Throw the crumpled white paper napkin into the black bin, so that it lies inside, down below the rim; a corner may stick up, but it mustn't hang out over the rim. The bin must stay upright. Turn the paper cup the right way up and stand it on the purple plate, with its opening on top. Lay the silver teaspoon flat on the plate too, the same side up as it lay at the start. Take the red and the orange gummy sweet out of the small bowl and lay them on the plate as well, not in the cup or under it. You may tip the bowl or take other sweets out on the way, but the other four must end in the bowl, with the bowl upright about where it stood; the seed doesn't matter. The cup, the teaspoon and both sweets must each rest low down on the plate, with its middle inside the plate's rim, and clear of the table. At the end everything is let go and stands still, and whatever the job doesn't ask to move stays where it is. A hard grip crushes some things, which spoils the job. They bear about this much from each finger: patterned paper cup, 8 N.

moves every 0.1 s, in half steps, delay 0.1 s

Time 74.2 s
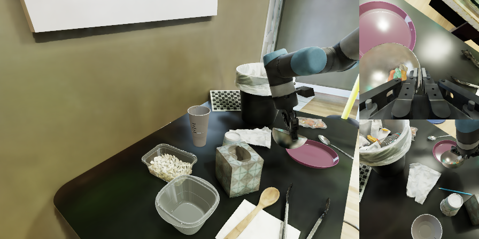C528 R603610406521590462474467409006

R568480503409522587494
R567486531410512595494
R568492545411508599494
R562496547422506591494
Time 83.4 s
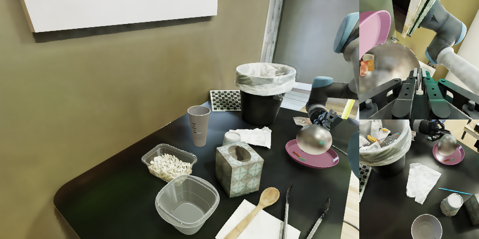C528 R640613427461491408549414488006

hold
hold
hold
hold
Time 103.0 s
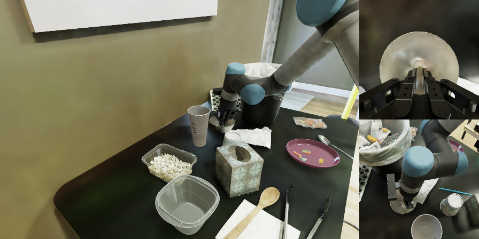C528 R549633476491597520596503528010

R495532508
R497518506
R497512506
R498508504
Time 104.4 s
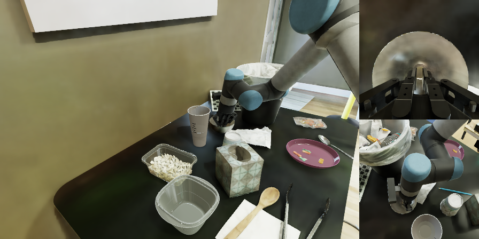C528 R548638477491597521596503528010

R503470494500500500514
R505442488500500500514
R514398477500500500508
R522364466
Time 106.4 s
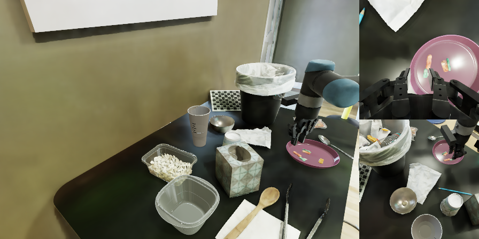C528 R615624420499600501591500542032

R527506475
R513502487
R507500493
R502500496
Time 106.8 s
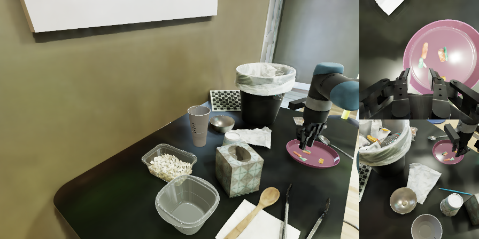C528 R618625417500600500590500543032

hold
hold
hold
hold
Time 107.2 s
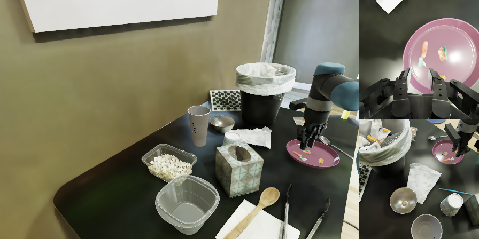C528 R618625416500600500590500543032

hold
R504522502500496500493
R508544505500490500493
R510566505498488500493
R512580503498486500490
R508574501498490500500
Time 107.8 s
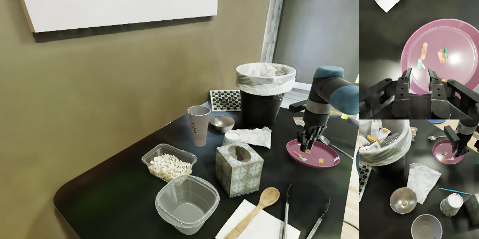C528 R619630417500600501589500546025

R506566499498494500500
R504552498
R502542498
R500528498
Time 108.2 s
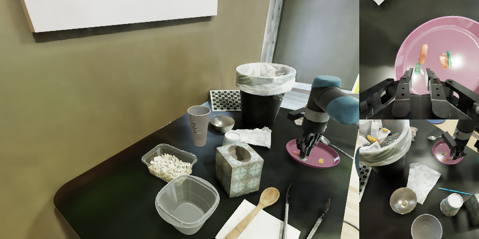C528 R620637417500600500587499549022

R500520498
R500512498500500500478
R500508498500500500478
R500506498500500500478
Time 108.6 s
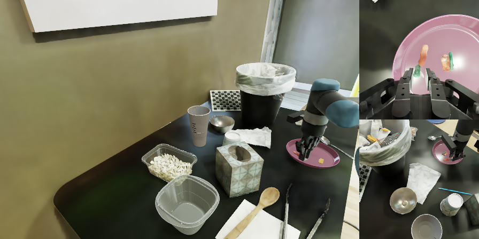C528 R620639418500600501587499549022

R500506496
R500506496498500500490
R500504496498500500494
R500504496498500500494
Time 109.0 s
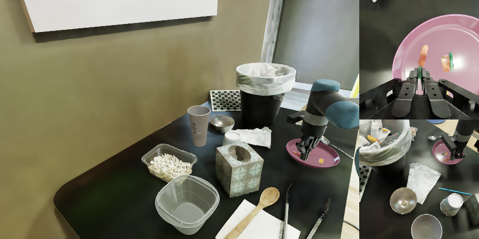C528 R620639418500600501587499549006

R500502496498500500494
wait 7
R498474500
R496444500
R480412514500502502494
R463386530504504502494
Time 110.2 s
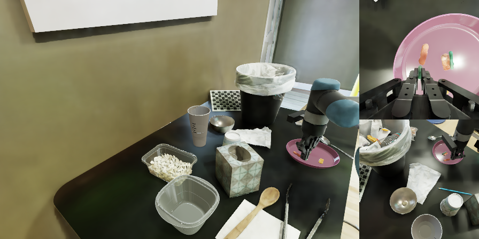C528 R620637417500600500587500549006

R417388566510510505494
R375400600515516510494
R340414626519520512494
R314424646523524512494
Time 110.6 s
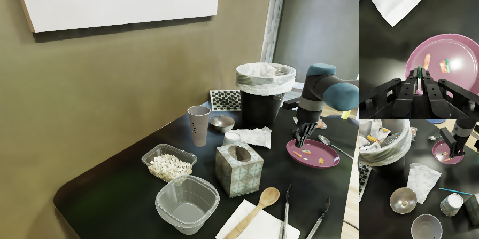C528 R612626424499600503589500545006

R301432655523526514494
R293436658523526514494
R293450658521524514494
R293462656519520512494
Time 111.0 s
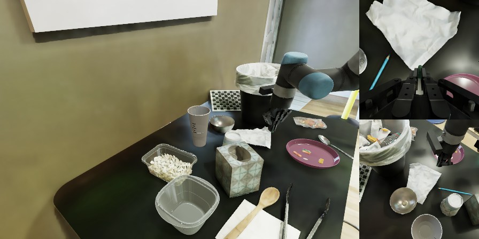C528 R590618442494599513593501536006

R299484652513516509494
R306504651509510507494
R323528639506506505494
R340548628
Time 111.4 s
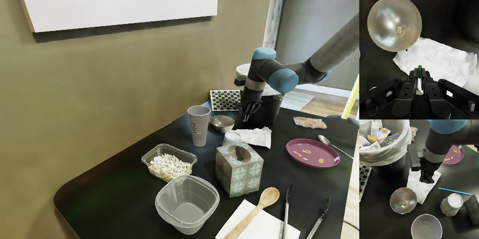C528 R564616462491598520596503529006

R375576602
R407598579
R438604554
R460602536
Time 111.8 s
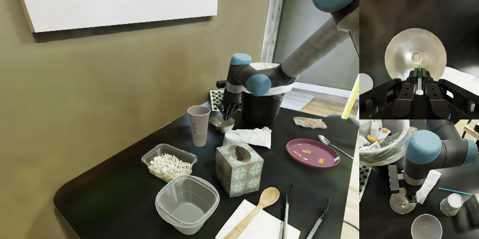C528 R550625474491598520596503528006

R475584524
R484566514
R491544509
R493524505
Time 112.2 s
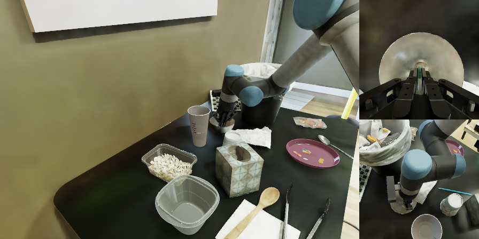C528 R548635476491598520596503528006

R494512503
R496502504
R496498504
R496496504
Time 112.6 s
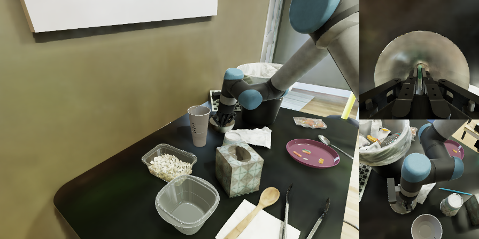C528 R547637477491598520596503528006

R496496504
R496498502
hold
hold
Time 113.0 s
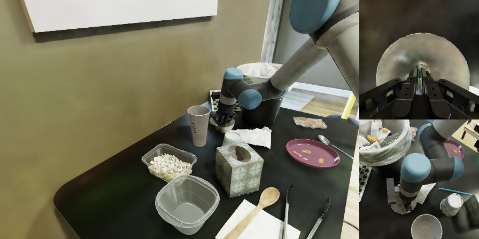C528 R547637477491597520596503528006

hold
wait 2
R502500498500500500514
R502498498500500500514
R505470494500500500514
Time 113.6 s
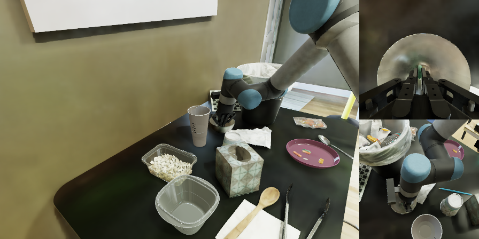C528 R547637477491597520596503528006

R507442489500500500514
R514396477500500500506
R524360466
R561362434
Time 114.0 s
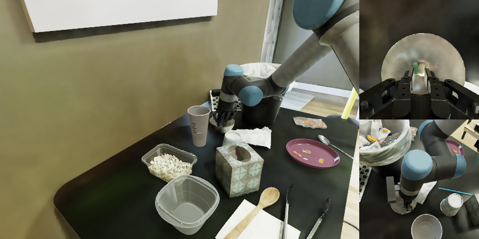C528 R547630475491597520596503528020

R596374405502502498500
R635408379500508498512
R661438364500516498512
R683470362494536499512
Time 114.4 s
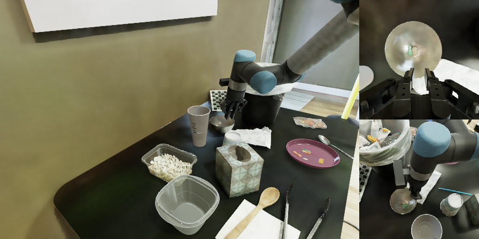C528 R557617466492598520596503527020

R697494363490556501512
R706514372486580503500
R711530379481598504500
R713538383479610504500
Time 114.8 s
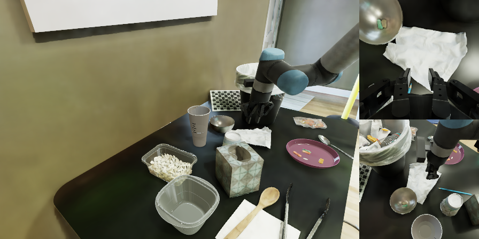C528 R583616449496598517600504502031

R715544387477616506500
R710546389475618506500
R706546392475618506500
R674540407479600504500
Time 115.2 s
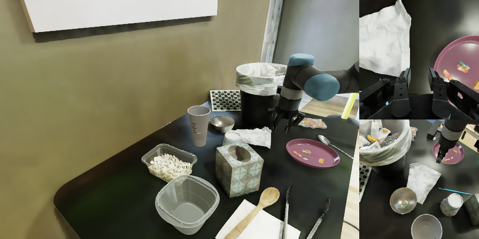C528 R609622436500600508589503455031

R643532422483584504500
R596520445488558503500
R560512466494536501500
R532504481496520502500
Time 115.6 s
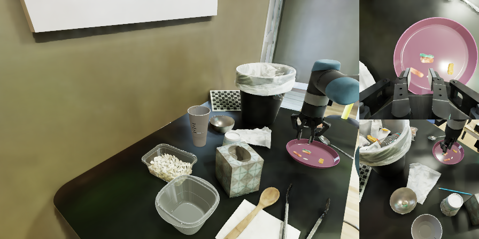C528 R625626427500600501570500429031

R515500489498510500500
R507498495
R504498496
hold
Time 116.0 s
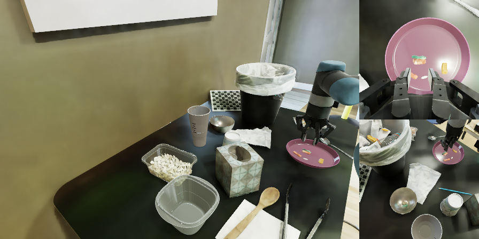C528 R626626426500600500567500426031

hold
hold
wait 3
R498522502500498500508
R496544502500498500508
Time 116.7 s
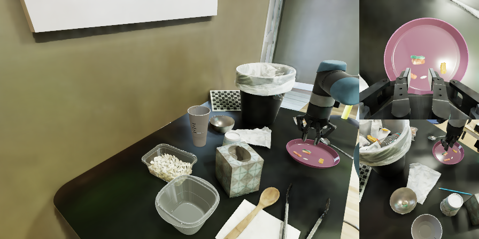C528 R627626426500600500567500426031

R496564502500498500508
R494576499500498500508
R496572500
R496562500
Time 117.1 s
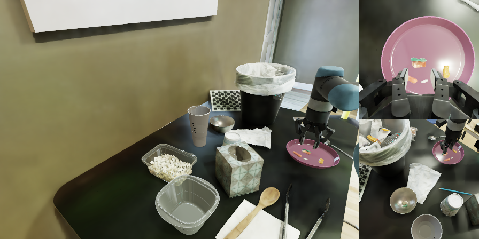C528 R627632426500600500567500426039

R496550498
R498540498
R498528498
R498518498
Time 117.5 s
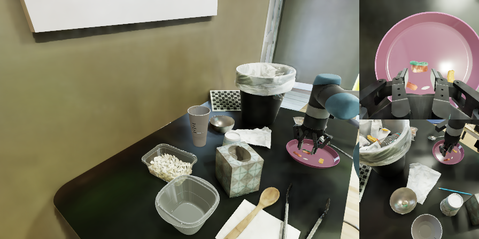C528 R626638426500600500568500426039

R498512500500498500461
R498508500500498500461
R498506500500498500461
R498506500
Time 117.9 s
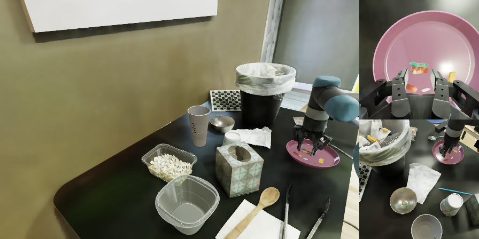C528 R626639426500600500568500427027

R498504498500500500473
R498504498500500500478
R498502498500500502478
R498502498498500502478
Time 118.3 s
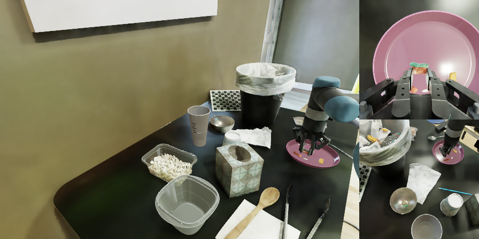C528 R626639426501600501568500427023

hold
hold
hold
R498474500
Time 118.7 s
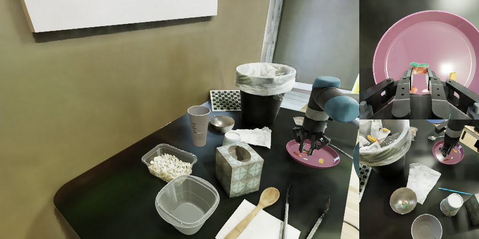C528 R626640426500600500568500427023

R496446502
R479412512502496500490
R461386524504492500490
R412388553512476501490
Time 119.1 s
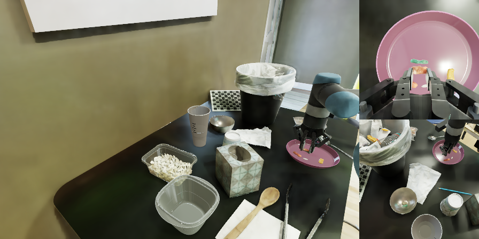C528 R625633426500600500569500428023

R367398577518460502490
R327412599522448502490
R300424612526438505490
R283430620528434505490
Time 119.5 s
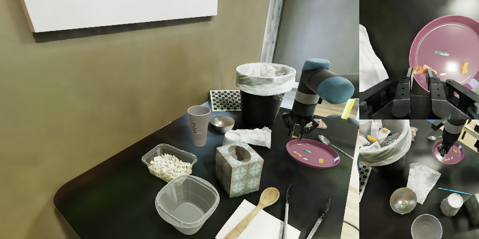C528 R612623434499600505578504438023

R274436622528432505490
R276450626526438505490
R280462628522446504490
R289482633516460504490
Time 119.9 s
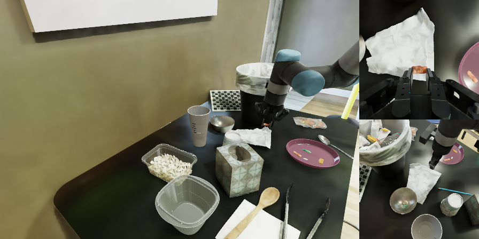C528 R587616448495599515592511462023

R299500636512474501490
R322526631506484501490
R341546622504492500490
R379574598
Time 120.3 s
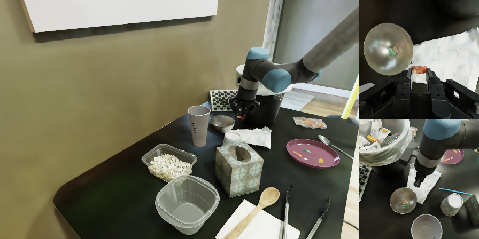C528 R563616464492598520596513475023

R412598577
R442604554
R464602539
R479582524
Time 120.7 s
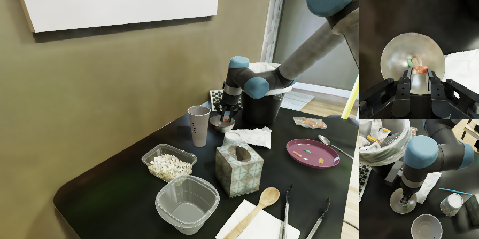C528 R550628475491598520596513477023

R488566515
R493542509
R495524508
R497510506
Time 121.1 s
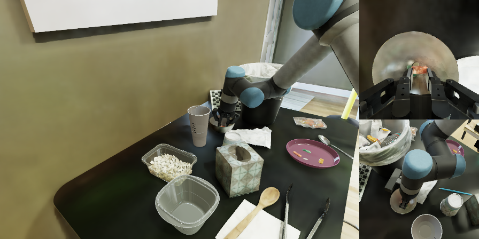C528 R549636476491598520596513477023

R497502506
R497498506
R497498506
R498496504
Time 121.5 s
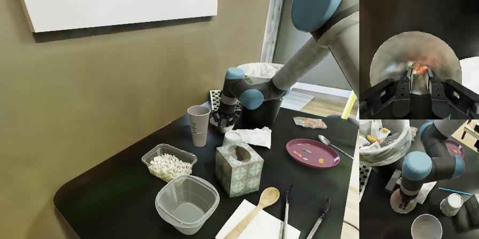C528 R549637476491598520596513477023

hold
hold
hold
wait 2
R502498500500500500517
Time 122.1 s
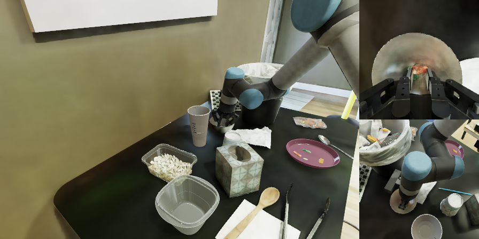C528 R549636477491597521596514476023

R502498500500500500517
R503470494500500500517
R505442488500500500517
R514398477500500500512
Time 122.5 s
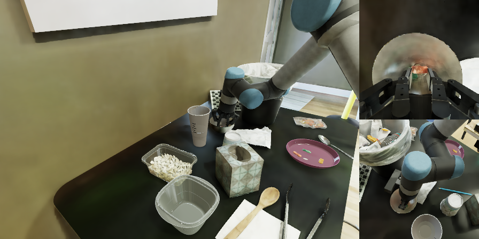C528 R549636477491597520596514476033

R524364466
R561366434
R596380405500502500500
R633416381500498498500
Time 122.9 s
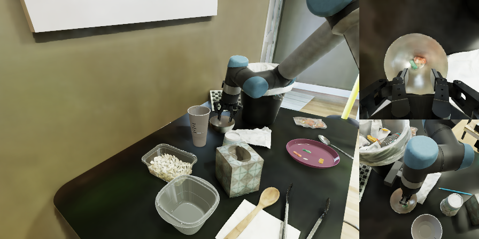C528 R553620472491597521596514476039

R661446364500494496500
R681478364497474494493
R695500367495456491493
R704520376489432487493
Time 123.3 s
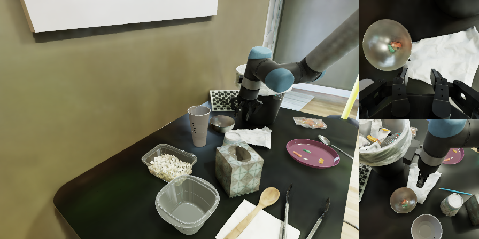C528 R572614456492598519598511482039

R711534385487414485490
R714542391486402482500
R716548395484394482500
R711550399482394482500
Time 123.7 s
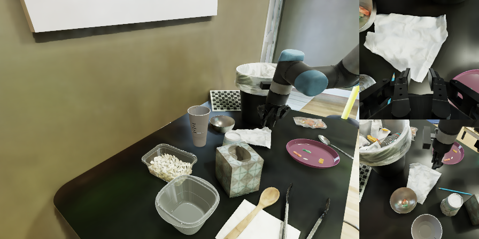C528 R598618443494599511598504517029

R707550401482394482500
R676544415484410484500
R646536428487426487500
R600524450491450491500
